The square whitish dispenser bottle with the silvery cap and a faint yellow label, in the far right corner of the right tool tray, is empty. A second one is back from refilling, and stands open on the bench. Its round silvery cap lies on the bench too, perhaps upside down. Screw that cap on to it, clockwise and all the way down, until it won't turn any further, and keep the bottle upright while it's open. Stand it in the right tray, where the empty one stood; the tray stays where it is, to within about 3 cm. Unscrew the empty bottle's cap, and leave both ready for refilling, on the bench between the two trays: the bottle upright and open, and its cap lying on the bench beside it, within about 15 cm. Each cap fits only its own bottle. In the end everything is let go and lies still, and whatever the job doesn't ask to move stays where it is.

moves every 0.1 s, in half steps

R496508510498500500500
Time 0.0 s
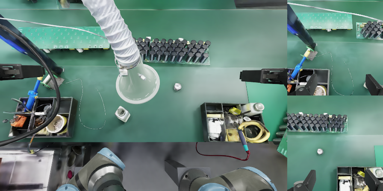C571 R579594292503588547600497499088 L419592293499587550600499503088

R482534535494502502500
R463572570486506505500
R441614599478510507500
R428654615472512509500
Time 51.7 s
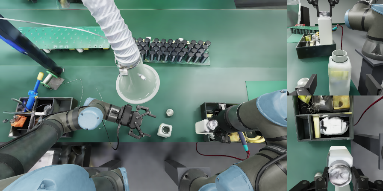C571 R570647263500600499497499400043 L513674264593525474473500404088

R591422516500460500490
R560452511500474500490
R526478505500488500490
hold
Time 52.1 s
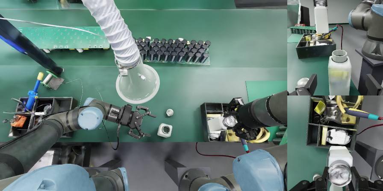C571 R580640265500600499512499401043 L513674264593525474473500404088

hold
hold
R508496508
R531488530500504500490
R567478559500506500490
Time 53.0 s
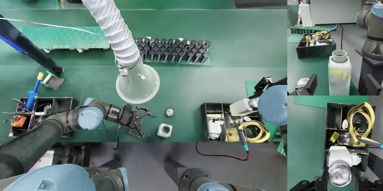C571 R610635283501600500505499400043 L513674264593525474473500404088

R712518546500510500490
R683522523500508500490
R624518508
R556510501
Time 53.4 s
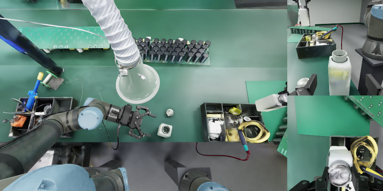C571 R640639288501600499501499400043 L513674264593525474473500404088

R514504501
hold
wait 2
R502538502
R502608502
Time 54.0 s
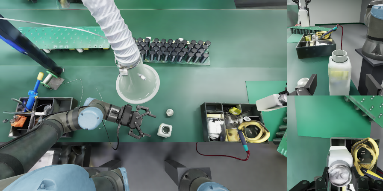C571 R641643288501600500501500400043 L514674264593525474473500404088

R500638498
R498592494
R500528498
hold
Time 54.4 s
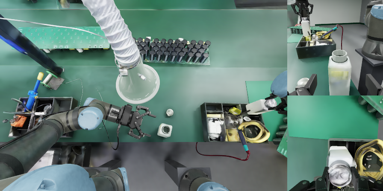C571 R640657288501600500501500400043 L514674264593525474473500404088

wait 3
R502528500
R502584500
R500608498
R498572498
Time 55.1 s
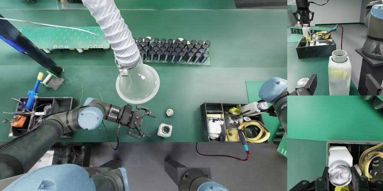C571 R641668288501600500501500400043 L514674264593525474473500404088

R498522498
hold
hold
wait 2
R500498500500502500520
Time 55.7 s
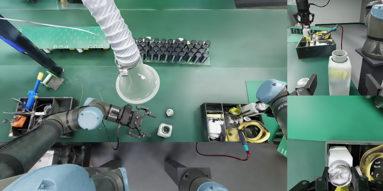C571 R641671287501600499501499400043 L514674264593525474473500404088

R500498500500502500520
R500494500500500500520
R500490502500500500515
R500452502
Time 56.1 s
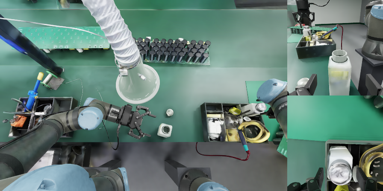C571 R641670287501600499501499400063 L514674264593525474473500404088

R500416500
R500402502
R500416500
R500454500
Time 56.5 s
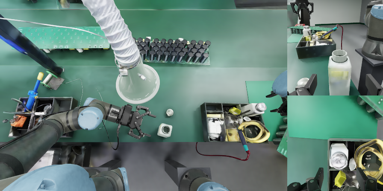C571 R641655287501600499500499400063 L514674264593525474473500404088

R500480500
hold
hold
hold
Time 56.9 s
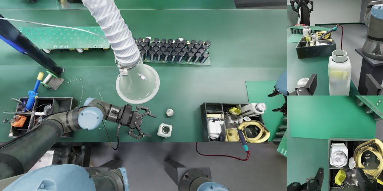C571 R641653287501600500500500400063 L514674264593525474473500404088

hold
hold
hold
hold
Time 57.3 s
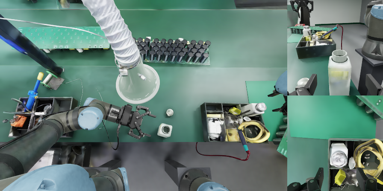C571 R641653287501600499500499400063 L514674264593525474473500404088

hold
hold
hold
hold
